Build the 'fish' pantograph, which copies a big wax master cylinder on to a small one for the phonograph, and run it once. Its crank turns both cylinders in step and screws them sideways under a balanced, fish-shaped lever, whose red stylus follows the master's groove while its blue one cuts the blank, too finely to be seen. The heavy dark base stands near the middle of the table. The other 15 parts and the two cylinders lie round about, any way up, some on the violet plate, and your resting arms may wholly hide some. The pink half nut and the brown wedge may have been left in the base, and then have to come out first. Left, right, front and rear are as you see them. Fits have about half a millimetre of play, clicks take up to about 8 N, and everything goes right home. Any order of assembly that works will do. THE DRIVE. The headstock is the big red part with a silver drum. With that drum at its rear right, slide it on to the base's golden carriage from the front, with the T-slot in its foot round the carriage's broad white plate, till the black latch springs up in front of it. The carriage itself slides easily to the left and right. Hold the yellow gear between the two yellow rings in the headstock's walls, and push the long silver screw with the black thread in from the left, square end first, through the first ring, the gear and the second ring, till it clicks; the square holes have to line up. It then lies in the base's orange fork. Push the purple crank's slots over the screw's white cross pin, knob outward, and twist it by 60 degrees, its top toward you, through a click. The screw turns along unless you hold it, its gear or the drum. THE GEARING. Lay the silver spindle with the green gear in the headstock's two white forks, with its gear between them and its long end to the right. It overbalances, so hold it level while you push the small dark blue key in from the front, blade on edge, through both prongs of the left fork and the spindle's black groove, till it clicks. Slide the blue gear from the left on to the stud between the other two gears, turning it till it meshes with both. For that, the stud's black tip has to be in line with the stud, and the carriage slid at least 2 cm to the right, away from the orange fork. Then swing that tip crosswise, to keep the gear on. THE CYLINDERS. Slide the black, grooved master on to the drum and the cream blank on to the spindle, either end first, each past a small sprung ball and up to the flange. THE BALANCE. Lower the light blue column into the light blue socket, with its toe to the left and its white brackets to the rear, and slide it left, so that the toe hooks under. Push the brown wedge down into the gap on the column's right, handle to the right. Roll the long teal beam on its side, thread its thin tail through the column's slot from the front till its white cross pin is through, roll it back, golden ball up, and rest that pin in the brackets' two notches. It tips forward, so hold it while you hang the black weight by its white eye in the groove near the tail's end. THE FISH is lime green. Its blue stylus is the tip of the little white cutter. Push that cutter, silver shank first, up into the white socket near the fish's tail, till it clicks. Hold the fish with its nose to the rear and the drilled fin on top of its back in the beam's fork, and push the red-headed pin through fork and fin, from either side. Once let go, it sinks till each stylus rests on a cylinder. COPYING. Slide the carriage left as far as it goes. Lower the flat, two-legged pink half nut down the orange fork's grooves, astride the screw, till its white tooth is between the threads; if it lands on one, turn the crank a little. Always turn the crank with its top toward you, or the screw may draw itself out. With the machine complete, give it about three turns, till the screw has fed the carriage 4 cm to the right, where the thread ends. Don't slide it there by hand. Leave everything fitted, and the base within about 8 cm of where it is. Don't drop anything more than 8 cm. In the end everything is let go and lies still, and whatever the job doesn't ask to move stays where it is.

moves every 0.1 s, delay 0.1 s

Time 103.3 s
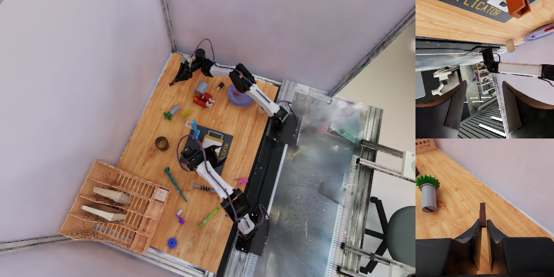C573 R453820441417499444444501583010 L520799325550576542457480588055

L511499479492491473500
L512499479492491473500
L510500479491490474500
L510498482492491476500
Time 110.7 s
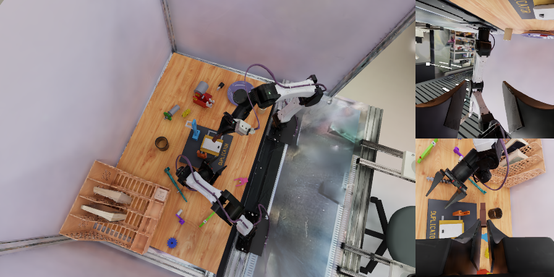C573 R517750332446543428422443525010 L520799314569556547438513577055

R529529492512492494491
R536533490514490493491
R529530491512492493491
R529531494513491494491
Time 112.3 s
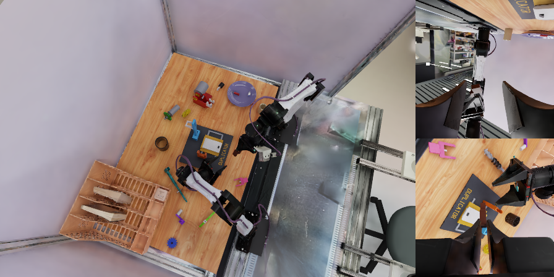C573 R540780324469577444424444467010 L520799314569556547438513577055

R486524488508496503491
R489524490508497502491
R490523491507497501491
R491524491507497500491
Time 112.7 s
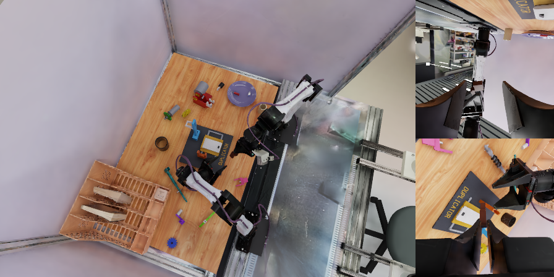C573 R537783322466578447428443462010 L520799314569556547438513577055

R492526491507497499491
R492526491508497499491
R493525491507497500491
R494524491507497499491
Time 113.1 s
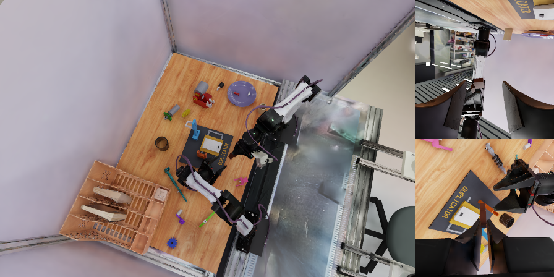C573 R536786321466579449429443458010 L520799314569556547438513577055

R495522493506498499491
R495518494505499498491
R495517494504499498491
R496517494504499498491
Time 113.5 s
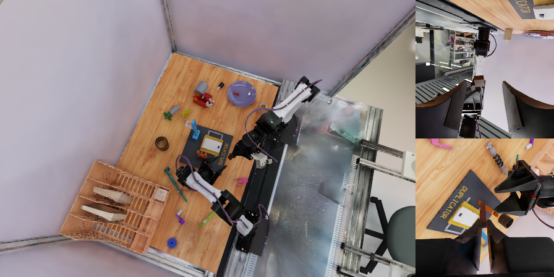C573 R535787321465580450431443456010 L520799314569556547438513577055

R496517494504499498491
R497516495504499498491
R499510498502499498491
R499503499
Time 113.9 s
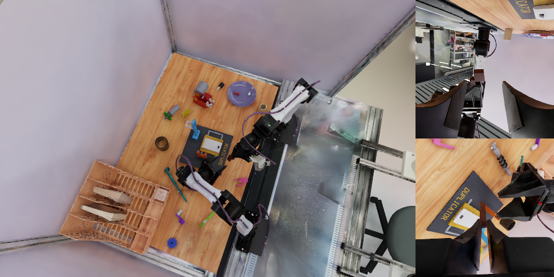C573 R534792319467582453430446454010 L520799314569556547438513577055

hold
hold
L507500503498500499500
L515500505496499498500
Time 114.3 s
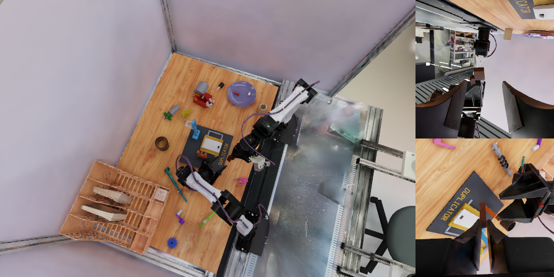C573 R534792319468582453430446453010 L520799314569556547437513577055

L514500504497499498500
L517499507498500499500
L515498509499500500500
L512499509
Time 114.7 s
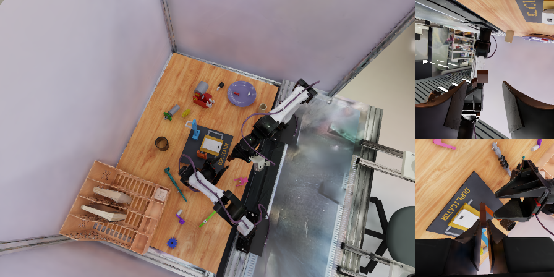C573 R534792319468582453430446453010 L523800314570556545437518575055

L511500510
L509499510
L509500510
L510499510
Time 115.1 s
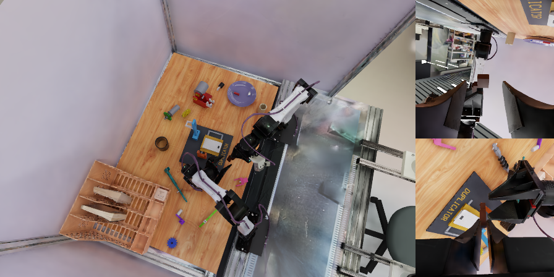C573 R534792319468582453430446453010 L526801315570557544437520575055

L510498511
L510498511
L508497510503499500500
L506497508503499500500
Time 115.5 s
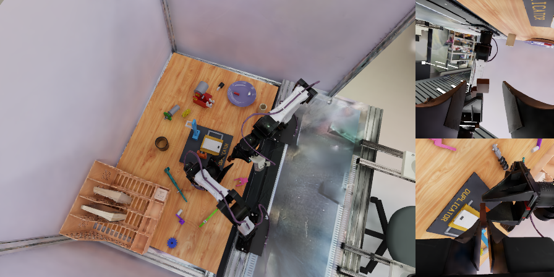C573 R535792319468582453430446453010 L529801317570557543437521575055

L503496507504499500500
L503495506504500500500
L503495506504500499500
L504494505504500499500
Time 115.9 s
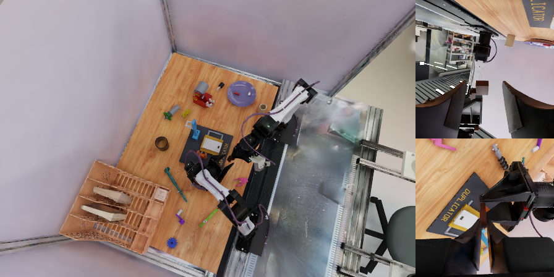C573 R535792319468582453430446453010 L529802318569558544436520574055

L503495505503500499500
L503496503
L501497502
hold
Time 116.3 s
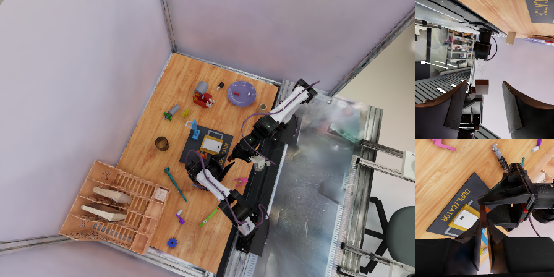C573 R535792319468582453430446453010 L530801319569556545436519575055

hold
L500500500500500500460
L499500500500500500460
L500500500500500500460
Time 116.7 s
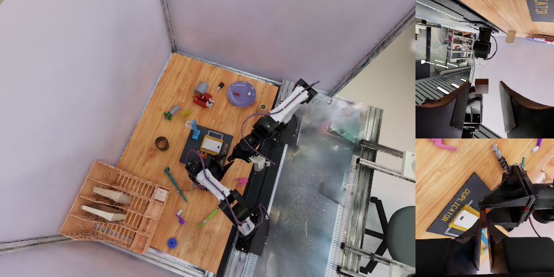C573 R534792319468582453430446453010 L530800319570556545436519575032

L499500500500500501481
L499501500500500501482
L499500500500500501482
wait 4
R501499500500500500514
R501499500500500500511
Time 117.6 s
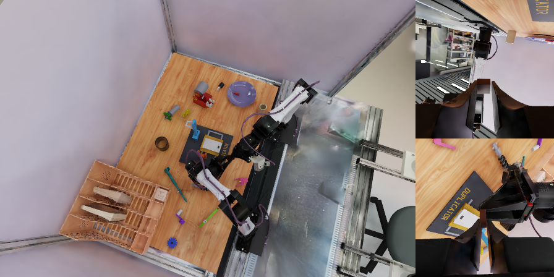C573 R534792319468582453430446453010 L530800319570556545436519575020

R501499500500500500510
hold
hold
hold
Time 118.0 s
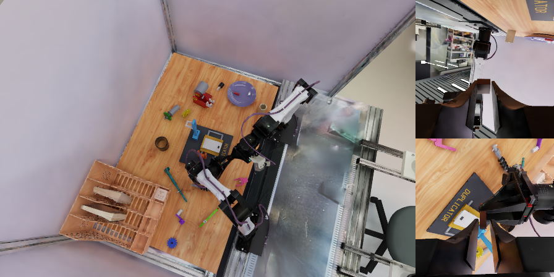C573 R535792319469582452430446453021 L530800319569556546436518575020

R502495503
R506490504
R513478506
R519469508
R517474508
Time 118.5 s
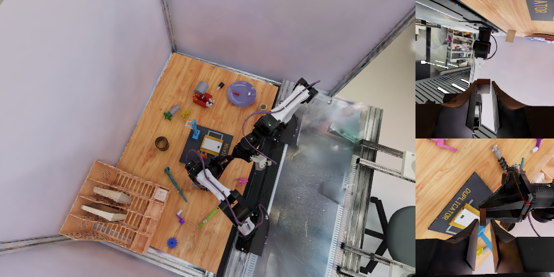C573 R536789319469582452430446453021 L530800319569556546436518575020

R511486508
R505501508503503499500
R502507506504503498500
R500506504503502499500
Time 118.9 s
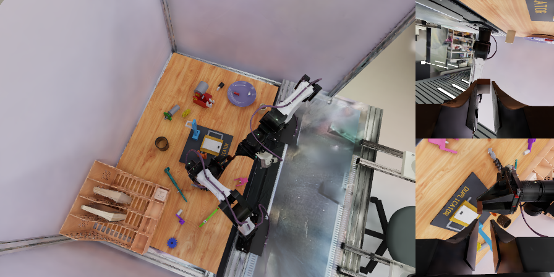C573 R540782320468581451431444453021 L530800319569556545436518575020

R500505503502502500500
R499504502
R499504501
R499504501
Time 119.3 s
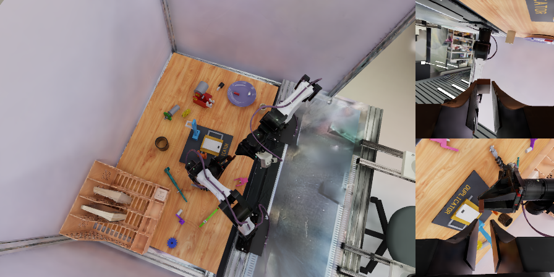C573 R540782321468582452431445453021 L530800319569556545436518575020

R500504501
R500504500
R500504500
R500503500
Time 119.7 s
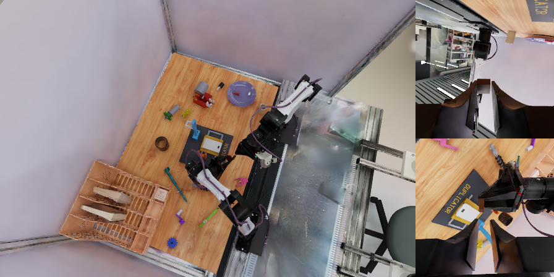C573 R540783321467582453430445454021 L530800319569556545436518575019

R500502499
hold
hold
hold
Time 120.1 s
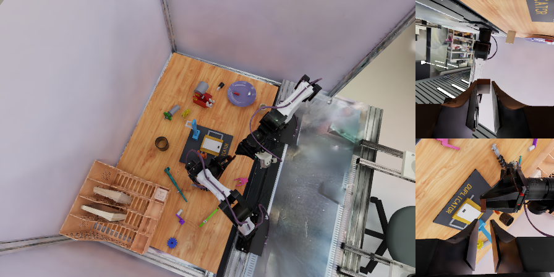C573 R540784321468582453430446453021 L530800319569556545436518575019

R495502505497507497540
R492504512494514494540
R488505518491521491540
R487506521489524490526
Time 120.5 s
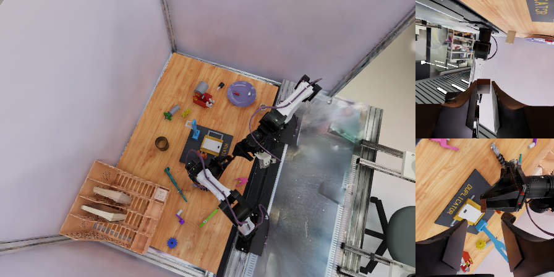C573 R539784322467582453426446459061 L530800319569556545436518575019

R487504521488525490521
R489504519486525490510
R491502519485525490500
R491501519485525490500
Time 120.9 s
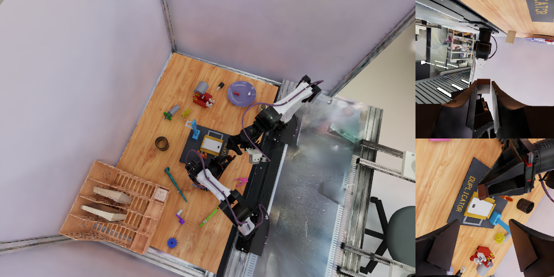C573 R535787329462581456414451483084 L530800319569556545436518575019

R492499518484525491500
R492498517484525492500
R493499517484525492500
R493498518483525492500
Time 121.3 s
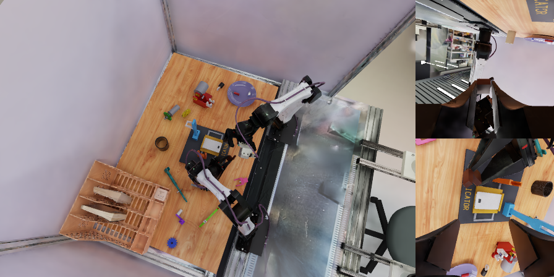C573 R532789335458580457409459511084 L530800319569556545436518575019

R493497518483525492500 L503501503502504506490
R493497518483525493500 L506502506504509513490
R494496516483524493500 L509503509506512519490
R495497516483524494500 L510502511509515524490
